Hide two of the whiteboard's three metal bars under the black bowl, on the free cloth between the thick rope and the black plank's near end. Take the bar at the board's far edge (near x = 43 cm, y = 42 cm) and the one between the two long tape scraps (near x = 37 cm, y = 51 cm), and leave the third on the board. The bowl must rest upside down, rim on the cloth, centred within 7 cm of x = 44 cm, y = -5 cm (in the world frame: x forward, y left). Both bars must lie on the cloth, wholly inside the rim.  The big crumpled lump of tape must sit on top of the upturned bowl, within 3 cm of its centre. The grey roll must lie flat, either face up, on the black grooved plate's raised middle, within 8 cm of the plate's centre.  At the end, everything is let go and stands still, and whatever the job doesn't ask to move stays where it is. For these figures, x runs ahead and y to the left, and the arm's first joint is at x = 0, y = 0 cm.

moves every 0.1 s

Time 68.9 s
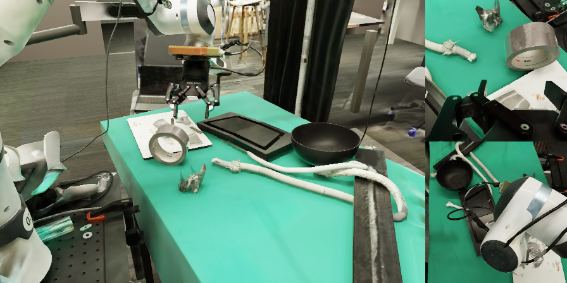C531 R483611455492570429401503514080e450508406

hold
hold
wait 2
R499503489497499500460
R497506479494498500460
R496509473492497501462
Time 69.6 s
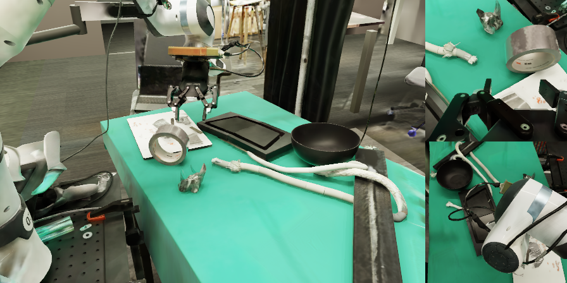C531 R483612453493568427401503513064e450508406

R495512469491497501472
R495512470492498501481
R496512472492499501491
R497510475493499501500
R498509477494500500500
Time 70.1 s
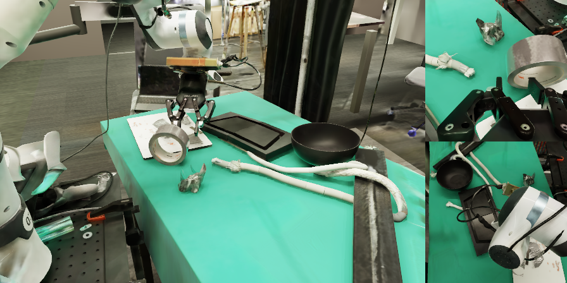C531 R482616444493560420401503511040e451510407

R499507483496500500500
R498506485496500500500
R498505486497500500500
R498504487
R498505487497500499500
